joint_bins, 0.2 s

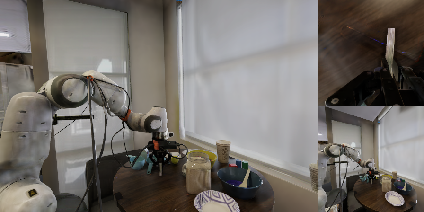R joints 30 10 -11 -117 1 126 -42, 545 194 13, 0 -1 -100, -89 46 -1, 14. Camera 167 -556 418, 45 89 -6, 89 -45 -3

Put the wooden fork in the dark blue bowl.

124 125 128 132 127 121 125 1
